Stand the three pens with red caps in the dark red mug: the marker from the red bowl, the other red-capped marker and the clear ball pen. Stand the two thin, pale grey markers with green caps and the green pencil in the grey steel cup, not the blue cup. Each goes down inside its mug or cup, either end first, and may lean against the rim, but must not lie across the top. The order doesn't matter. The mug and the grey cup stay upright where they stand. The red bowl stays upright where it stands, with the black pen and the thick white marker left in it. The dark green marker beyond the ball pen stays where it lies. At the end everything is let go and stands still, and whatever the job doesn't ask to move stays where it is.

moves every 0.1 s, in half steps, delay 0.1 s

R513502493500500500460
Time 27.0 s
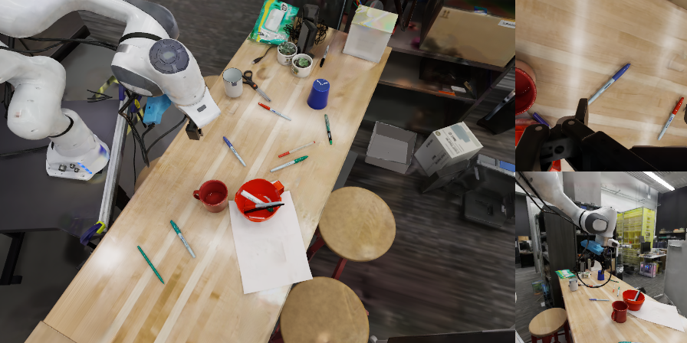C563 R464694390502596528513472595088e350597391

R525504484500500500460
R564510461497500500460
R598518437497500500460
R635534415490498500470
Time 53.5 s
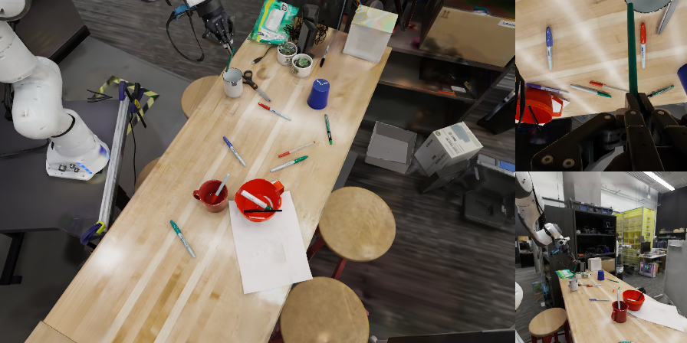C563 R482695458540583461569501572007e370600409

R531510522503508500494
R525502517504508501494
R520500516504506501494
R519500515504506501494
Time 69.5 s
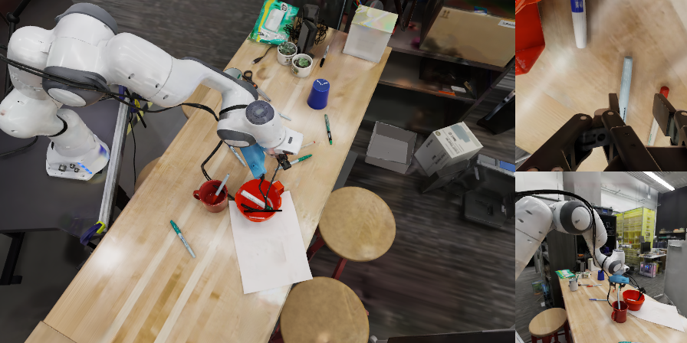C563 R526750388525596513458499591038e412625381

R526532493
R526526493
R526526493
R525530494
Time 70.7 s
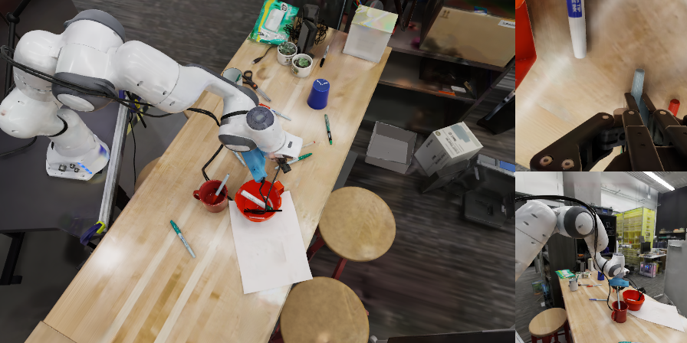C563 R527755387526596512458500591009e415629381

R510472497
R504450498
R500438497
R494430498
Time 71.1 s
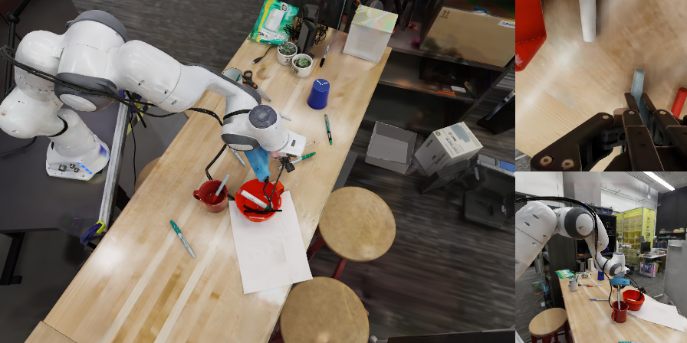C563 R530753387527596511458501591009e415629381

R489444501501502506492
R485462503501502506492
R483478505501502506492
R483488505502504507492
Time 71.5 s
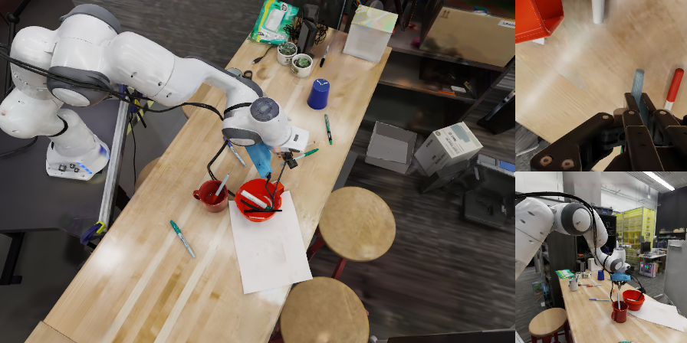C563 R531746386527596511458502591009e413626382

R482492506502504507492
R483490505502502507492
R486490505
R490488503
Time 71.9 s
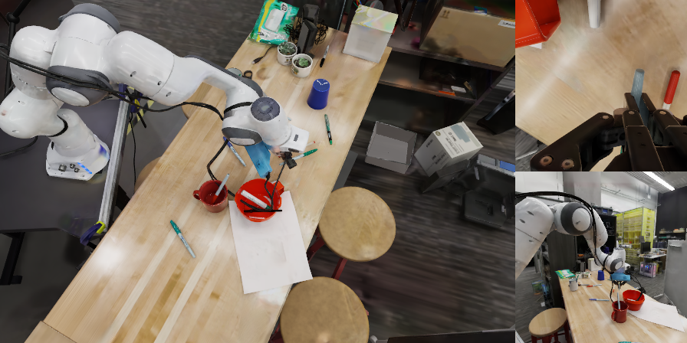C563 R530746386525596511458501591009e413626382

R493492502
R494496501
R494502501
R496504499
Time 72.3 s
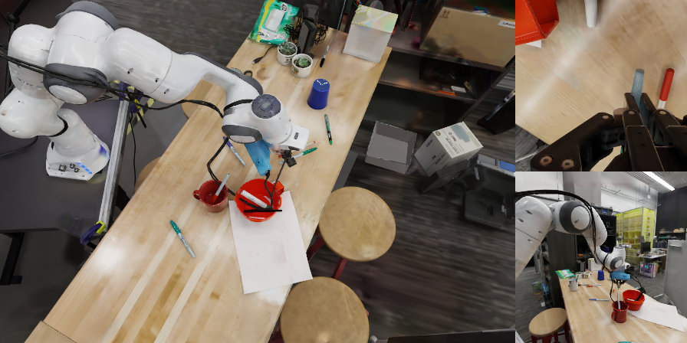C563 R530744387525596511458500591009e412625382

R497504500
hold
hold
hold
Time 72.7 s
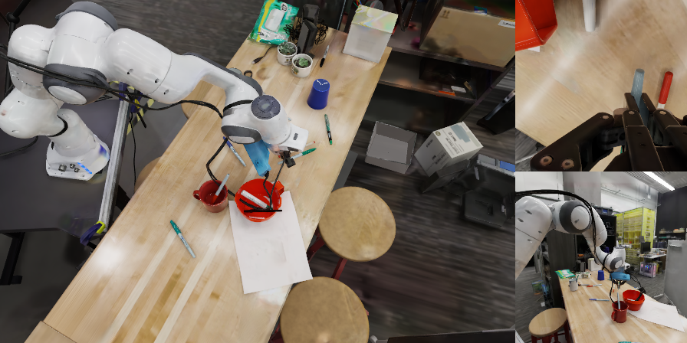C563 R529745387524596511459500591009e412624382

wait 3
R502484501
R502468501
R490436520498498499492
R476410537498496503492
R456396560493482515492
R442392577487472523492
